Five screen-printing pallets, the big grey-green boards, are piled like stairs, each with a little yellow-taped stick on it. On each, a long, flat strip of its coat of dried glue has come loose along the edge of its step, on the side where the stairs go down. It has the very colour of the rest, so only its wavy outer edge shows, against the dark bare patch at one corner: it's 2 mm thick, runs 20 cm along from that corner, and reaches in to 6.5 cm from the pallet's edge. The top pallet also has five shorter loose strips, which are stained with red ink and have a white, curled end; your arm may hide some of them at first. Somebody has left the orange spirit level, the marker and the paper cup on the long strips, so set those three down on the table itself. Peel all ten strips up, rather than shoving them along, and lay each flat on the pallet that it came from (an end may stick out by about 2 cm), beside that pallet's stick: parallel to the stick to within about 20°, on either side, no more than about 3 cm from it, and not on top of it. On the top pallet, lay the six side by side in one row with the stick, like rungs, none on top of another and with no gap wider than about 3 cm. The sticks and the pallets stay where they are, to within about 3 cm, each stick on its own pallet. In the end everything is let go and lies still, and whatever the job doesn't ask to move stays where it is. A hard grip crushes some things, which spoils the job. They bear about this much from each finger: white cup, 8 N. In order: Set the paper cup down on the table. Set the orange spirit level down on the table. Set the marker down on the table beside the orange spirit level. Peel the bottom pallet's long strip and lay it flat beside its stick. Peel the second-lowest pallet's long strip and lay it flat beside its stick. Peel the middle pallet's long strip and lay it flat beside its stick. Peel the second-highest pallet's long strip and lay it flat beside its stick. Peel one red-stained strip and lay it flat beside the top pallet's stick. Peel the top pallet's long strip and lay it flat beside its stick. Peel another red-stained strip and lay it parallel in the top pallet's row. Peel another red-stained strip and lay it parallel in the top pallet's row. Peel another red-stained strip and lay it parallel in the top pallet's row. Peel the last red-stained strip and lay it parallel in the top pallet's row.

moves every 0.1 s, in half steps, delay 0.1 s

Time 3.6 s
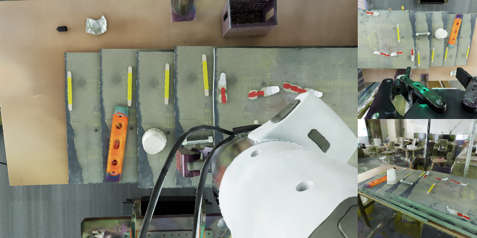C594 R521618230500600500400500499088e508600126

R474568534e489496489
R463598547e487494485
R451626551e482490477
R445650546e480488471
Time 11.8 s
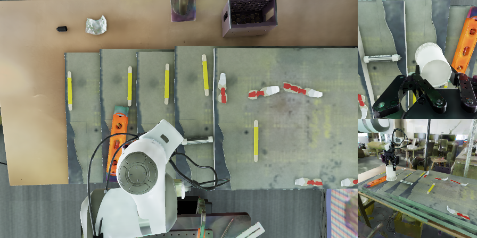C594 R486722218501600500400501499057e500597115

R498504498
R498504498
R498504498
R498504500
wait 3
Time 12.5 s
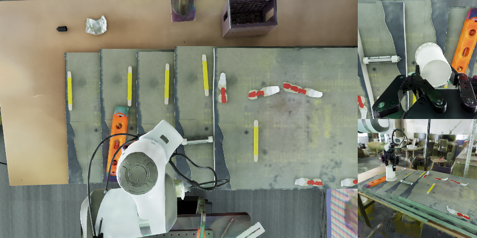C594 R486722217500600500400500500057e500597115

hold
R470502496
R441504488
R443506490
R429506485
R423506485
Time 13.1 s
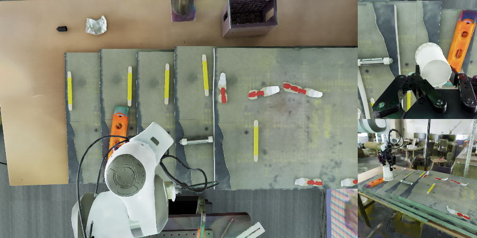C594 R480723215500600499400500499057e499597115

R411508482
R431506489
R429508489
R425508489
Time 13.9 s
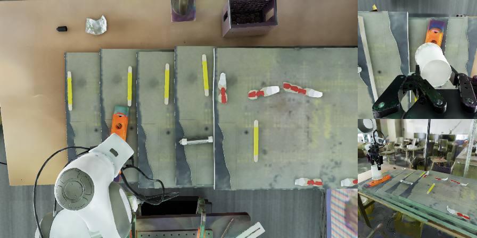C594 R458724209500600499400500500057e495597114

R409512492
R426510499
R422510499
R420510501
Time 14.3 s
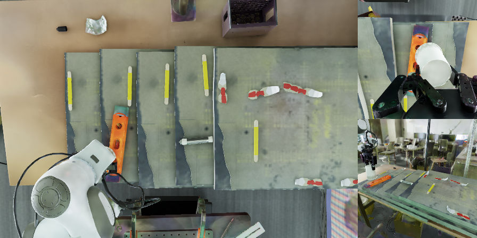C594 R447725205500600499400500500057e493597115

R408510500
R426508503
R422510503
R420510503
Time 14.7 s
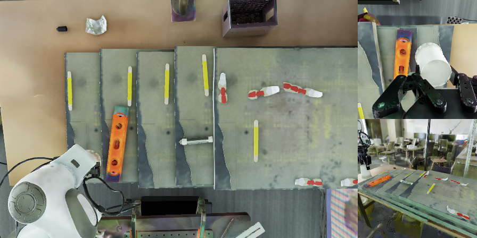C594 R436725203499600499400499500057e490598117

R408512500
R426510503
R422512501
R420512501
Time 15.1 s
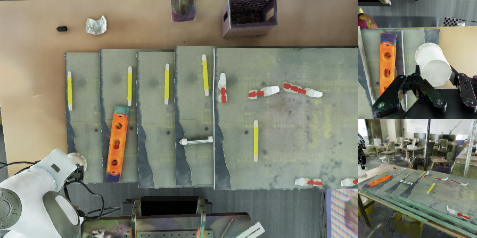C594 R423726200499600499400499500057e487600120

R408512498
R426510501
R422512499
R420512497
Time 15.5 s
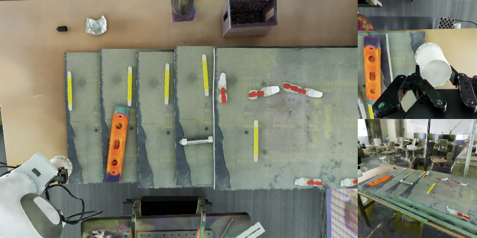C594 R413727198498600500400498500057e484601123

R409512494
R428510497
R425516495
R424522497
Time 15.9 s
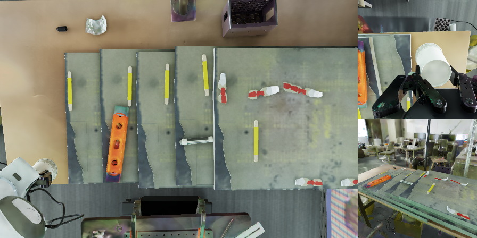C594 R402728195498600500400498500057e481603126

R430524499
R442544500
R460556505
R472564508
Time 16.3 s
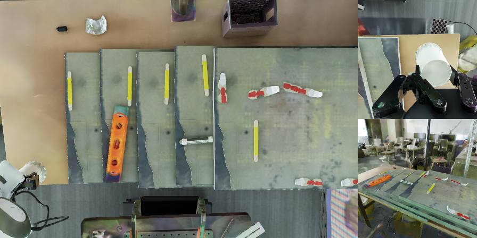C594 R393731193498600500400498500057e476606130

R479556513
R481550517
R485542517
R489536517506500500500
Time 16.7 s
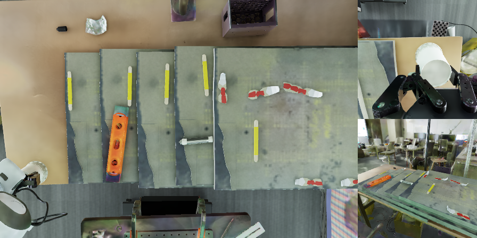C594 R391738192499600498400499500057e474610134

R491534517506500500500
R493530516506498498500
R493530515506498498500
R493530515506498498500
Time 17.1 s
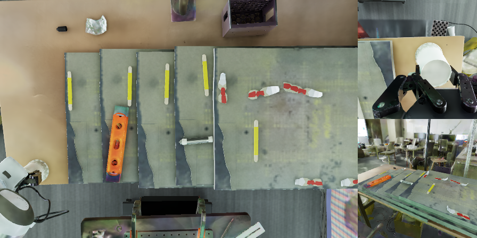C594 R391742193499600498400499501057e472611136

R493528515506498498500
R493524515506498498500
R493518515506498498500
R493512515506498498500
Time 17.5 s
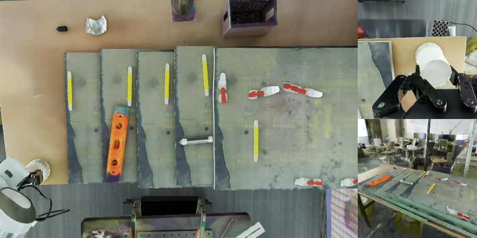C594 R391744193499600498400499501057e472612137

R493510516506498498500
R495510516506498498500
R495510512
R495508508
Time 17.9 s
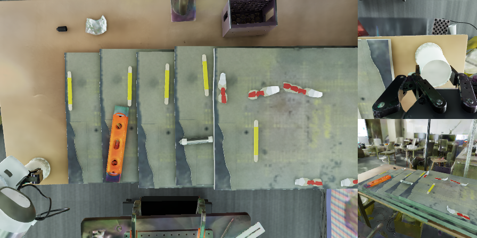C594 R390745194500600500400500500057e471613137

R496504504
hold
hold
hold
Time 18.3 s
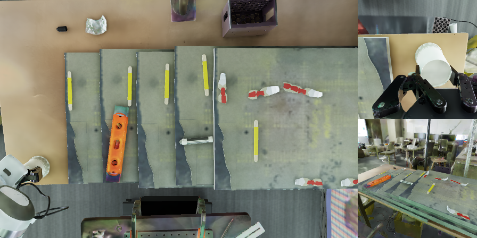C594 R390746195500600501400500500057e470614137

hold
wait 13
R502498500500500500519
R500496502500500500519
R500464502500500500516
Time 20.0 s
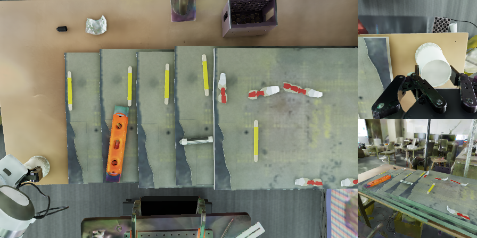C594 R390746195500600501400500500064e470613137

R500430502500502500506
R506400502
R512380499498504500500
R540404503
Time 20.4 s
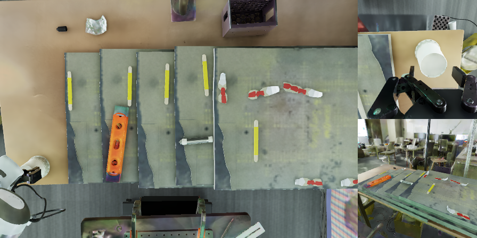C594 R390738196500600502400500501076e472611134

R565434508496504500500
R589474512494502500500
R601504513494502500500
R603516513494502500500
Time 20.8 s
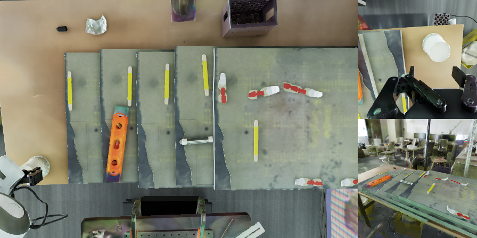C594 R398728199500600503400500504076e477606129

R575514507
R569512507498500504491
R571512509500500504491
R581514515500502504494
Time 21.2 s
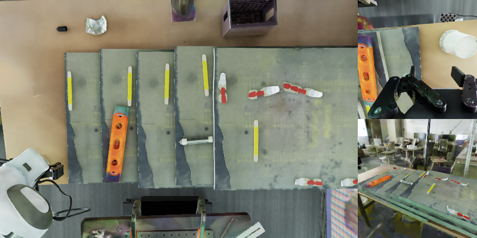C594 R411730202502600500400502506070e481604128

R567510514
R571510515
R573510515500500506500
R581512519500502506500
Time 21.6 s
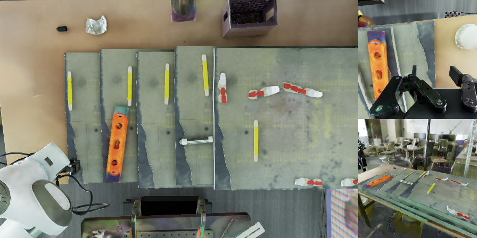C594 R422733205502600500400502508067e484603127

R567508514
R569510515
R571510515500500504500
R581512519500502504500
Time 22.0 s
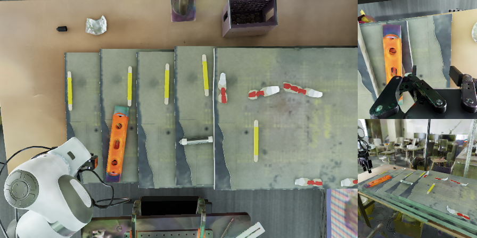C594 R433735208502600500401502510067e487602127

R565510516
R565510518
R561510516
R557510514502500506500
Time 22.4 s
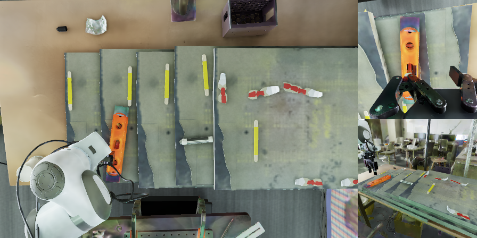C594 R445737211502600500401502512067e490602127

R553510514
R541506509
R526510506
R516514505500500504500
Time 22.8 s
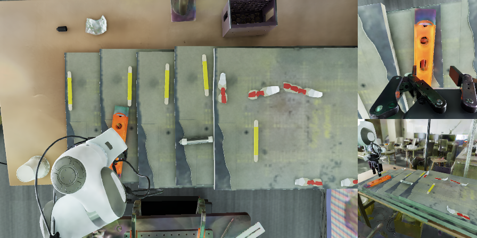C594 R453739213502600500401502513067e491602128

R510516503
R508518505
R509522507
R509524509
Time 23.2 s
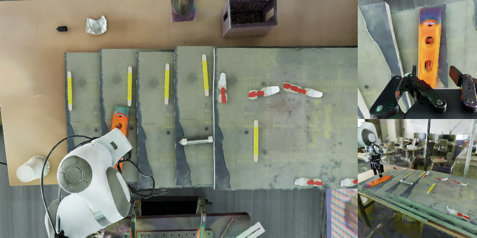C594 R455741213502600500401502514067e492602128

R509526509
R505522510
R503518510
R501512508
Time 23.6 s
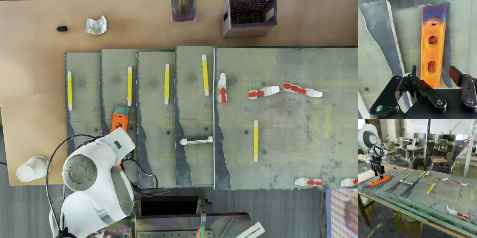C594 R457743213501600500401502514067e492602130

R499508508
R499508508
R499508508
R498508506
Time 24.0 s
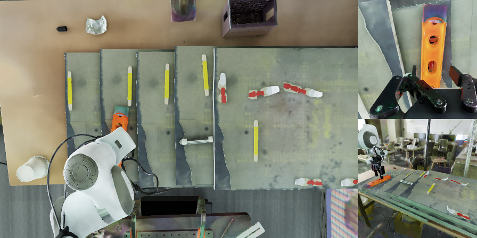C594 R457743213501600500401501514067e492603130

R498506504
R498504502
hold
hold
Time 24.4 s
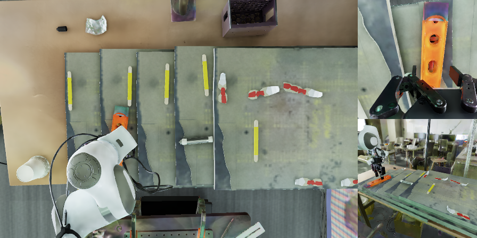C594 R457745214500600500401500513067e492603131

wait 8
R500512500
R500526500
R500534500
R500540500
R500534500
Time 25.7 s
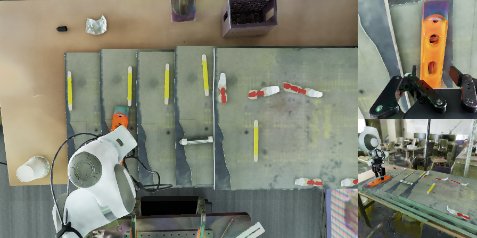C594 R456747214499600500401499513067e492604132

R502524502
R502514502502502498491
R502506504502502498491
R502500504502502498460
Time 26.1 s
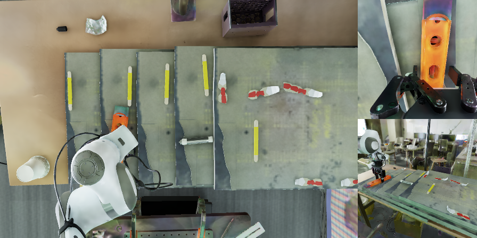C594 R456750214499600500401499513061e491605135

R502498502502502498460
R502498502502500498460
R502500500502500498460
R502500500502500498460
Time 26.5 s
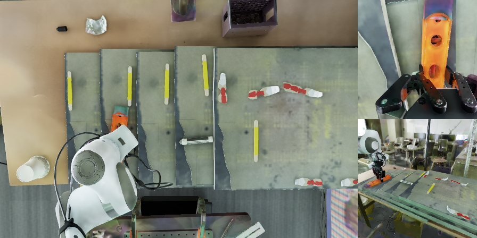C594 R456750214499600500401499513044e491605135

R502498500502500498460
R502464500
R502430500
R502432500
R504442494
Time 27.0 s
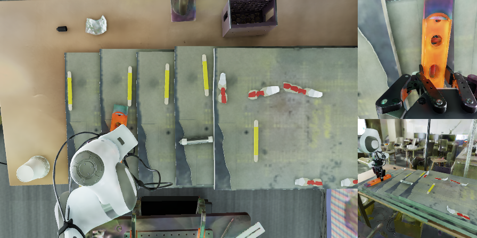C594 R456746216499600502401499513044e491604133

R501464486
R501482484
R501492482
R501492482
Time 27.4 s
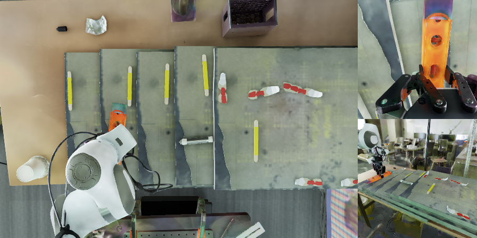C594 R457742216499600502401499513044e492603130

R499492484
R499492488
R499492492
R500496494
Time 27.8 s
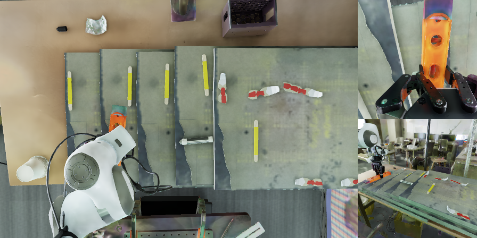C594 R456742214500600501401500513044e492602129

hold
hold
hold
hold
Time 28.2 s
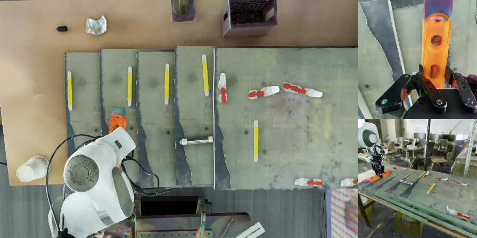C594 R457741213500600500401500513044e492602129

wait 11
R473504514
R444508526500498500490
R440510528
R426516535498496500490
R422522539
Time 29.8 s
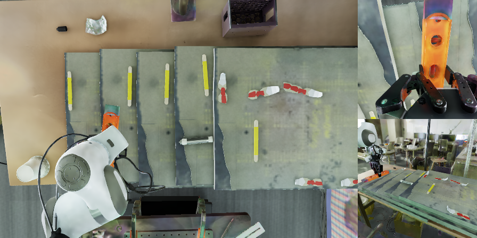C594 R450741215499600501401499512044e491603130

R417524546498496496490
R434522538
R433522541498496494490
R431522543498496494490
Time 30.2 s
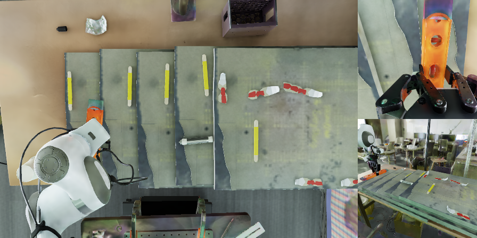C594 R437743220498600502400498509044e486607136

R421522547498496494490
R437520540498498494490
R433522541498498494490
R431522543498496494490
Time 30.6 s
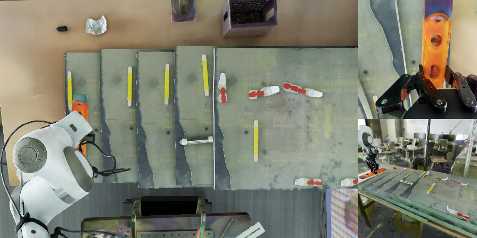C594 R427744223498600501400497507044e482611141

R421524547498496494490
R435522542498496494490
R433524545498496494490
R431526547498496494490
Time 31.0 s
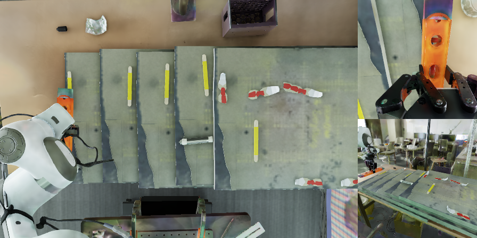C594 R415745228497600501400497505044e477617146

R421526549500496494490
R435524542500498494490
R433526543500498494490
R431526547500498494490
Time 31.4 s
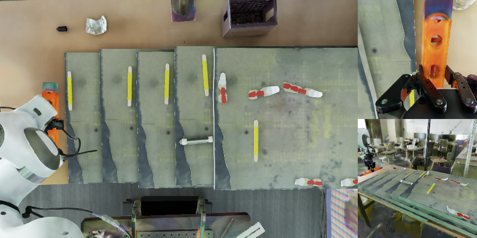C594 R405747232497600501400497502044e472623150

R423526551500496494490
R437524546500498494490
R439534544499498492490
R447540542499498492490
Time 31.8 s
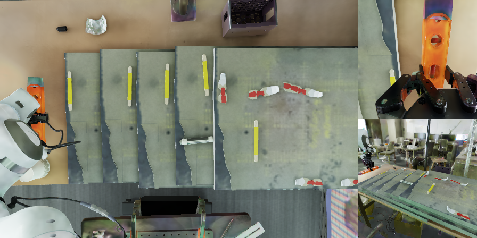C594 R394748236497600500400497500044e467631154

R453542541499500492490
R460540539502500494490
R476542534502500494490
R490542527502502494490
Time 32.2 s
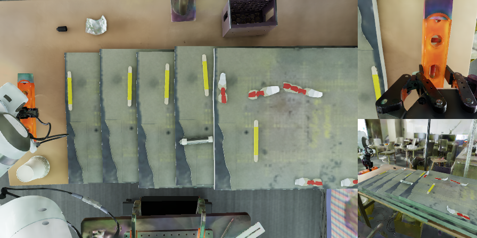C594 R386751239497600500400497498044e462639157

R501540522501502492490
R507538520501502492490
R507534518501502492490
R507532516501502492490
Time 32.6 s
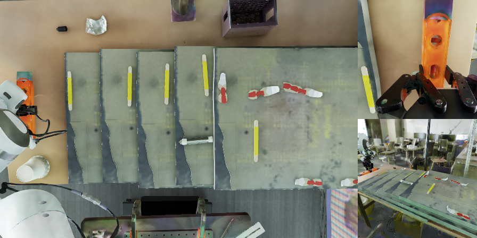C594 R384756241496600500400496498044e461644158

R507532514501502492490
R509530513501502492490
R511526513501502492490
R513520513501502492490
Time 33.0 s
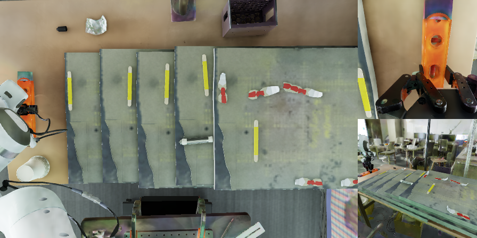C594 R383758241496600499400496498044e460646159

R513516513501502492490
R515514513501502492490
R515512511501502492490
R515514511501502492490
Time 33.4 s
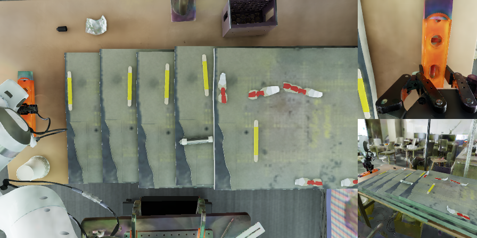C594 R383759241497600499400497499044e460647159

R513512509501502492490
R507510508
R502506504
hold
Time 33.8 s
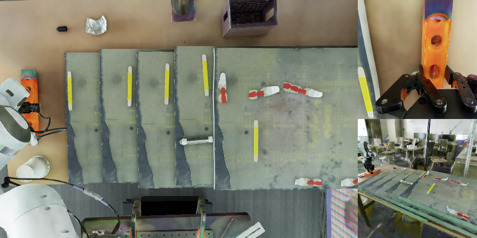C594 R385760242500600500400500499044e459649160

hold
hold
R502496500
hold
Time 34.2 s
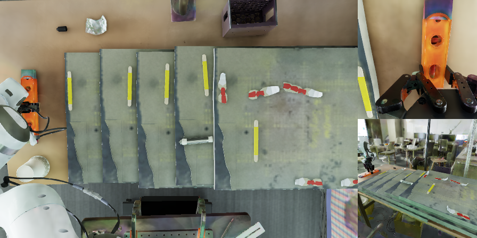C594 R385761243500600500400500500044e459649159

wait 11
R502498500500498502515
R500496504500500502515
R504466502500500502515
R508438501500502502509
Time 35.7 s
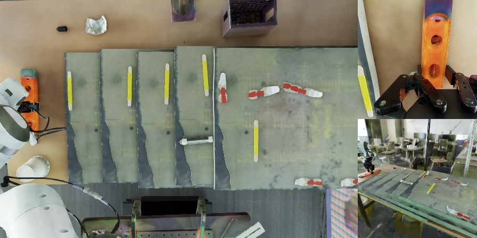C594 R385760243500600500400500500059e459648159

R538426491500514500500
R565426482498524500500
R590446470496530500495
R604466465496532500495
